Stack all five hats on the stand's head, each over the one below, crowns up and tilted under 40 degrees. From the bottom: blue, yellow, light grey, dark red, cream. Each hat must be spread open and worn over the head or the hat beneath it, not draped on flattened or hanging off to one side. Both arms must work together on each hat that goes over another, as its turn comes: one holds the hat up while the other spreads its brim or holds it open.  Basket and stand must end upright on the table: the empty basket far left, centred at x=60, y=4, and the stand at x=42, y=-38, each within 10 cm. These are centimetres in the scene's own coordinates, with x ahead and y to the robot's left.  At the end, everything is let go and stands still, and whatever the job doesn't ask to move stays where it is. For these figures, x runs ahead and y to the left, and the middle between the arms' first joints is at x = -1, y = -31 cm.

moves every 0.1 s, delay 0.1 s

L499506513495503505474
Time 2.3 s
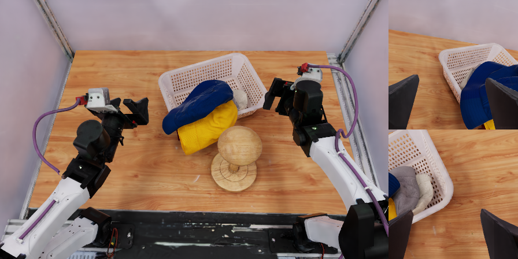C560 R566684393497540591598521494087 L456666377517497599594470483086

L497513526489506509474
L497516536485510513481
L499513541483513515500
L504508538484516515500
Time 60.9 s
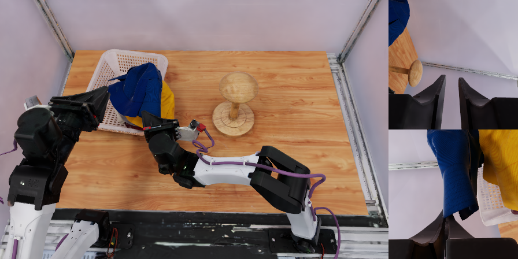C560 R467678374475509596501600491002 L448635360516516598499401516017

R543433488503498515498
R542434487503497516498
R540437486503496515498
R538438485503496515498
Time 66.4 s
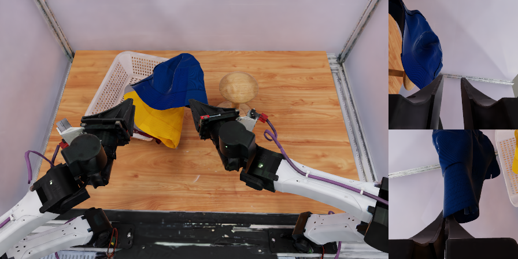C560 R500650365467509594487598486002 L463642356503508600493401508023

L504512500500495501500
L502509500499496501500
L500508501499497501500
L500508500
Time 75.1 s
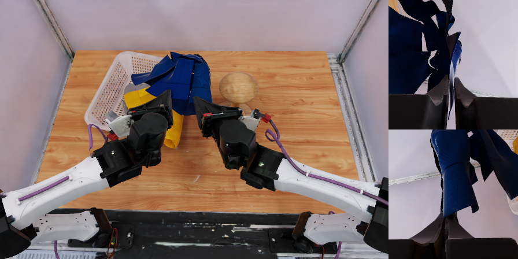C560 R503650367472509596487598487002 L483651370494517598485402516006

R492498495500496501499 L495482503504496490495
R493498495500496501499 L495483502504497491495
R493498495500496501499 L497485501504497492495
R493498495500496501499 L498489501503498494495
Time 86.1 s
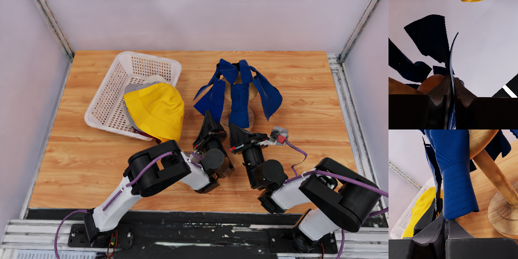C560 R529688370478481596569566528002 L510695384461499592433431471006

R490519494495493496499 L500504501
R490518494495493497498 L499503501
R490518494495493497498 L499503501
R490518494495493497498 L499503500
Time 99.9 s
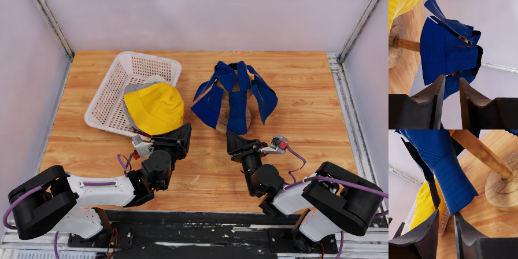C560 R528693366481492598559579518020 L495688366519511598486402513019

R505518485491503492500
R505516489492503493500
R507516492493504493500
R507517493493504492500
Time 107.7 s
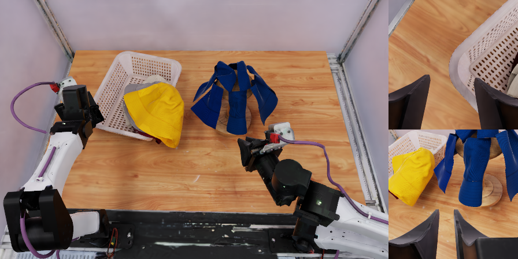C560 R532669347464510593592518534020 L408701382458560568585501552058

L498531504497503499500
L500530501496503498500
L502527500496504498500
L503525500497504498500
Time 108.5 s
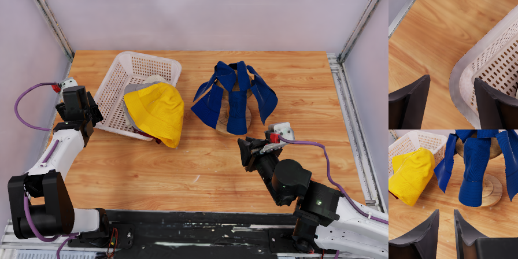C560 R532669347464510593592518534020 L405707386458560568586501552058

L503525497496503497500
L504523495496503497460
L506521493496503498460
L506520492496503498460
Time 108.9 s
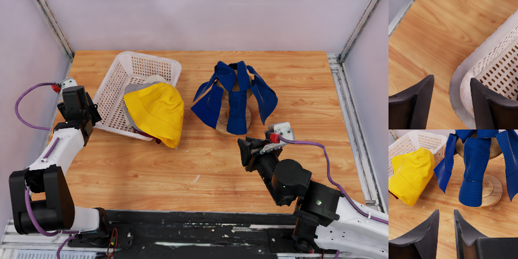C560 R532669347464510593592518534020 L404708387459559569586501551034

L505521490495502498480
L505521489494502498485
L504521489493502498489
L504521488493501498489
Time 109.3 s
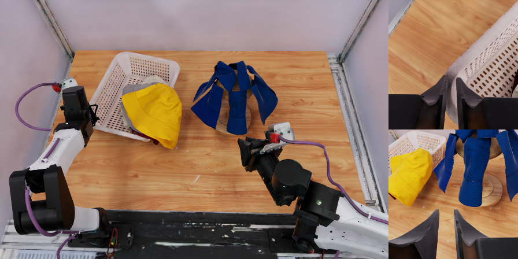C560 R532669347464510593592518534020 L405708388459558571587499550012

L504521488493501498489
L504520488492501498490
L504520488492501498490
L504521488492501498490
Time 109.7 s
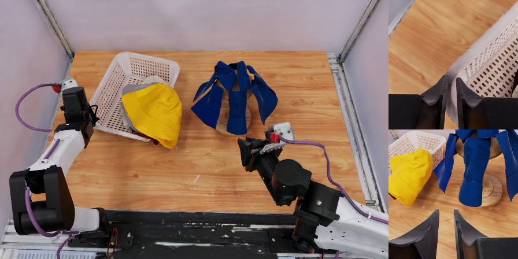C560 R532669347464510593592518534020 L405708388459557571587499550011

L504520488492501498490
L504520488492501498490
L504520488492501498490
L504521488492501498490
L504521488492501498490
L504520488492501498490
L504520488492501498490
L504521488491501498490
L504521488491501498490
L504520488491501498490
L500500500500500500490
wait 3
L501501500500500500531
L501501500500500499531
L501501500500500500528
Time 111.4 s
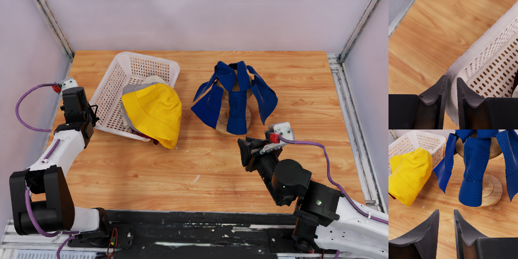C560 R532669347464510593592518534020 L405708388459557572587499550026

hold
hold
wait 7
L499499498494500497500
L499499495488501494500
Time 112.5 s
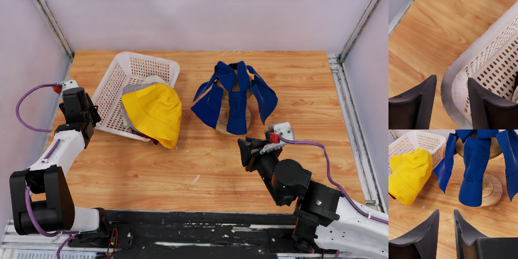C560 R532669347464510593592518534020 L405709388459557571587500550041

L499499493483501491500
L498495493481501489500
L499499490482501489500
L501504487482501489500
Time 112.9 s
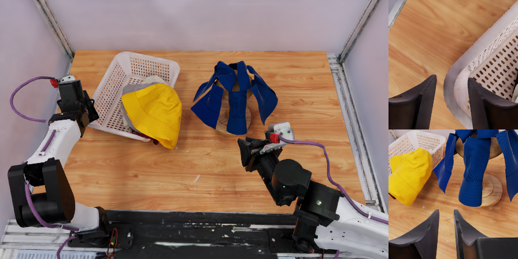C560 R532669347464510593592518534020 L404708388463568563587502549041

L503509487486501491500
L503509490490501493500
L503506494495500495500
L501503498498500497500
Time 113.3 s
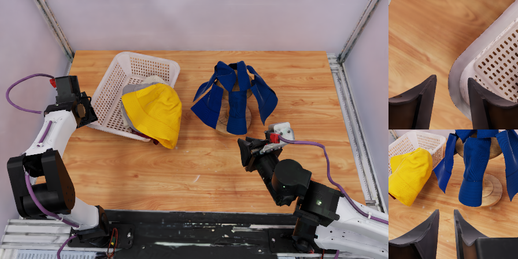C560 R532669347464510593592518534020 L404711384469579553588503548041

L500502500
L499504501
L499505501
L499504500
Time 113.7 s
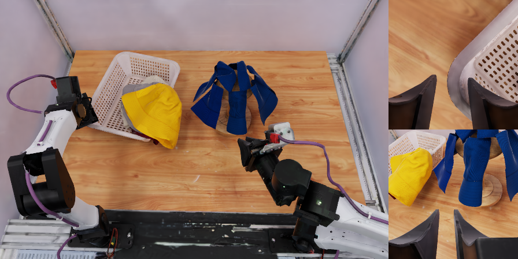C560 R532669347464510593592518534020 L404713384470580552588502548041

L499503500
L499502499
L499502499
L499502499
L499502499
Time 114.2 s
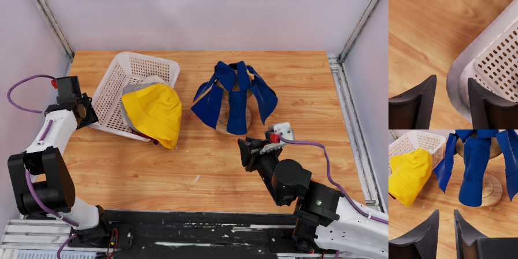C560 R532669347464510593592518534020 L404713384470580552588502548041

hold
hold
hold
hold
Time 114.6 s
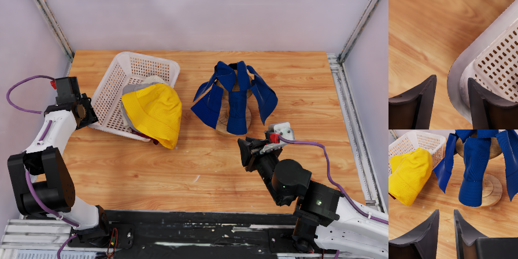C560 R532669347464510593592518534020 L404713384471580552588501548041

L500500499500499500469
L500500499500500500469
L499501498499500501477
L498501497499500502494
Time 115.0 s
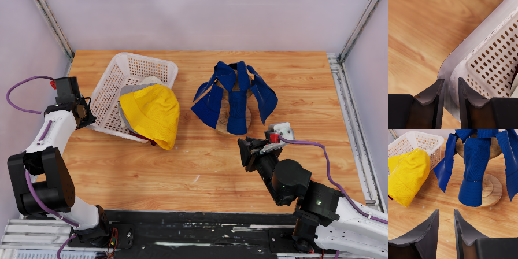C560 R532669347464510593592518534020 L405713385472580553588498548016

L498501497499500502494
L498501497499500502494
L498500498499500502504
L498500498
L498501498
L498501497
L498501498
L498500498
L498500498
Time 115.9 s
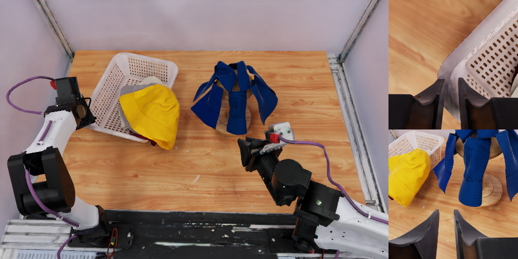C560 R532669347464510593592518534020 L405713385472580554588498548016

L499500498
L499500498
L499501498
L498501498
L498500498
L498500498
L491501503498496501500
L484501508498491501500
L479500513498488501500
L476500516499485500500
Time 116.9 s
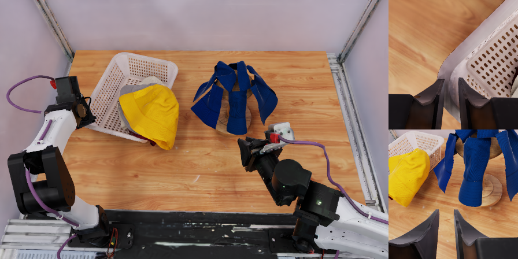C560 R532669347464510593592518534020 L403713386470580552587501550017

L476500515500485499500
L478500511501485499500
L480500509501485498490
L482501508502485498490
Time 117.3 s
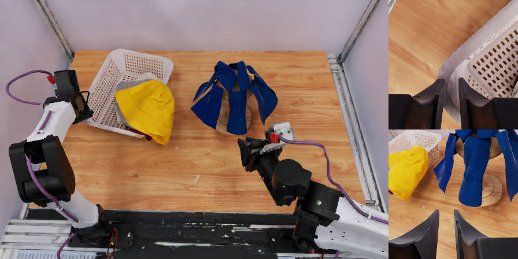C560 R532669347464510593592518534020 L400713390466580549584503554017

L482501509502485498504
L482501509502485498500
L481501509502485498490
L481501510502485497490
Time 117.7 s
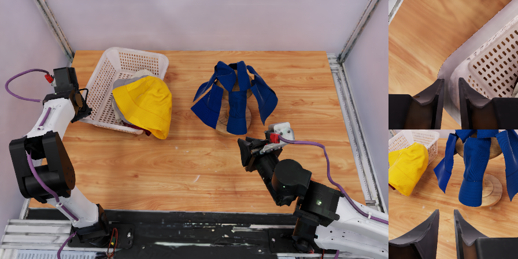C560 R532669347464510593592518534020 L398713392463580547581504558018

L484501507502487497490
L486501505502488497490
L489501503502490497490
L490501503502491497490
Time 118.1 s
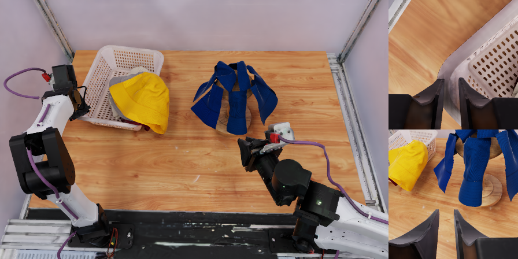C560 R532669347464510593592518534020 L396713393461580545579503561017

L490501503502491497490
L490501503502491497490
L491501503502492498490
L494501502502494498504
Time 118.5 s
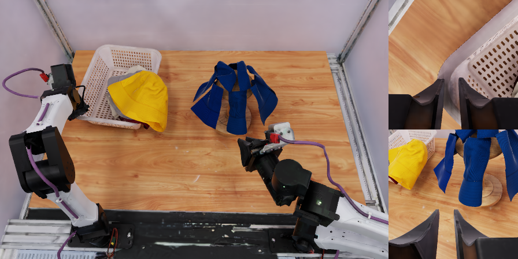C560 R532669347464510593592518534020 L394713393460580544576502565017

L498501501501496499500
hold
L501501501501499499490
L502501501
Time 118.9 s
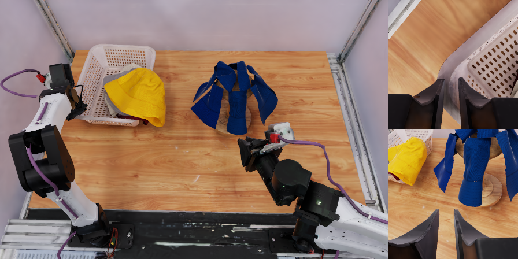C560 R532669347464510593592518534020 L393713393459580543574502568017

L502501501501500499504
L502501501
L502501501
L502501501
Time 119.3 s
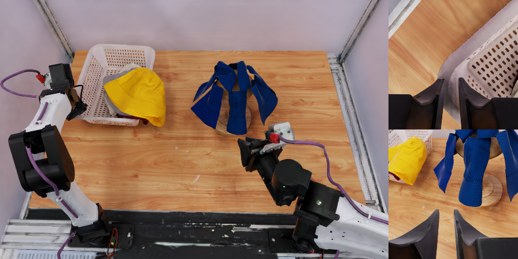C560 R532669347464510593592518534020 L393713393458580543573501568017

L502501501
L502501501
L502501501
L502501501500501499526
L502501501500501499526
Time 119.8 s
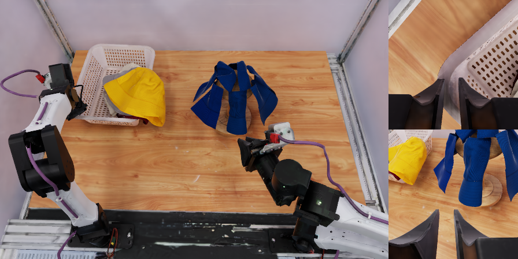C560 R532669347464510593592518534020 L393713393458580543573502569021

L502500501500502499521
L507495503502504498500
L508492505503504498500
L508492505503504498500
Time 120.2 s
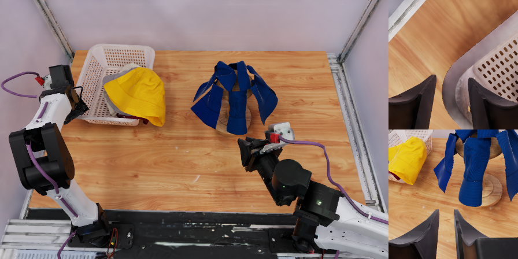C560 R532669347464510593592518534020 L392715392456581540571504570042

L508492504503504499500
L507492504503504499500
L505493503503503500500
L503494503
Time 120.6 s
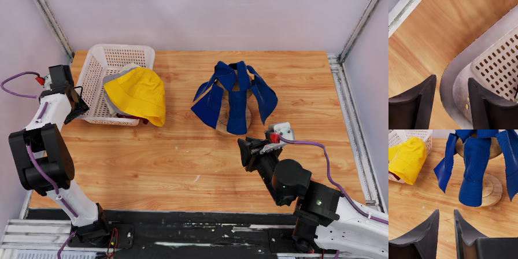C560 R532669347464510593592518534020 L393715392458581541572502569042

L501497502
L501499503
L501500502
hold
